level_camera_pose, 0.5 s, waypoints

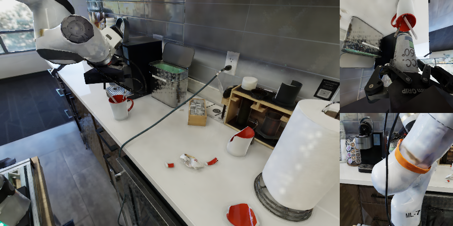R -252 249 737, -8 55 83, -99 2 -11, 82. Camera 534, 0 56 83, 100 -1 0
R437562434492555583401502489082

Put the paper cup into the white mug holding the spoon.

R435566438490557581401500488082
